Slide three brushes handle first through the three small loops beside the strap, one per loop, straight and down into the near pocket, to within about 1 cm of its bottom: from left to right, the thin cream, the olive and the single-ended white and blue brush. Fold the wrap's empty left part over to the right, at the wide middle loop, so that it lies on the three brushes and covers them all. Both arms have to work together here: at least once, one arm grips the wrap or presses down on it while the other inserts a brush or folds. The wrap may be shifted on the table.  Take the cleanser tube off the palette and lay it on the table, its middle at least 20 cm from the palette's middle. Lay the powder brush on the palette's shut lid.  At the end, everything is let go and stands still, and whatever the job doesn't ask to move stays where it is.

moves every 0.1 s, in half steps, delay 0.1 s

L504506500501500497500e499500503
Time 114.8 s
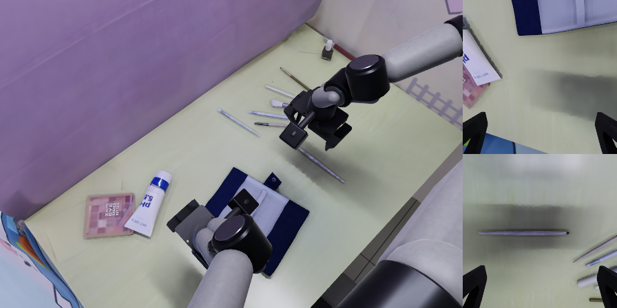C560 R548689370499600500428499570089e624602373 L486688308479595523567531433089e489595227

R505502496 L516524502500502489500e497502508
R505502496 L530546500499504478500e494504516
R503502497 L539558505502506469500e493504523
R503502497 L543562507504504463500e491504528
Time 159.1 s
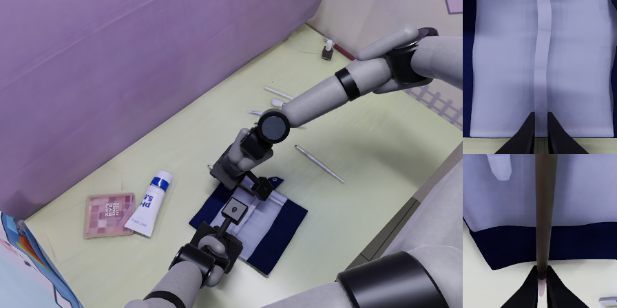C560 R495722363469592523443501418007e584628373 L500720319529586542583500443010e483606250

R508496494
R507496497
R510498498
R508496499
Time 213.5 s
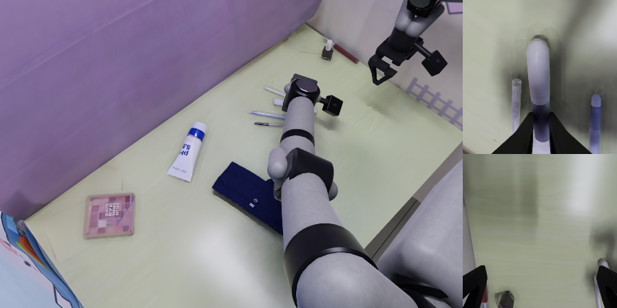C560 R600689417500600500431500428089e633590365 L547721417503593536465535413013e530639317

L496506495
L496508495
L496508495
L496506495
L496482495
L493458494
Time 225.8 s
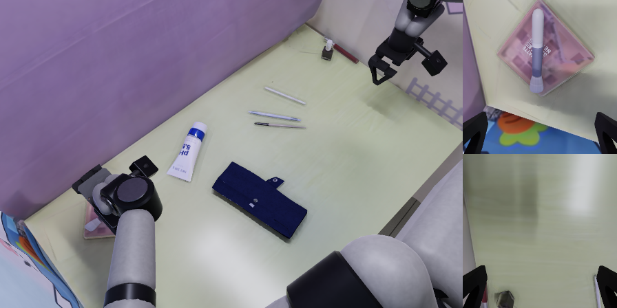C560 R600689417500600500431500428089e633590365 L436695329469594516568533434089e480620243

hold
hold
hold
hold
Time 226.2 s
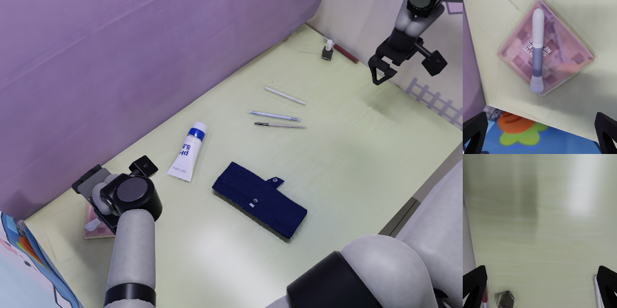C560 R600689417500600500431500428089e633590365 L435695329469594516568533434089e480620243

done
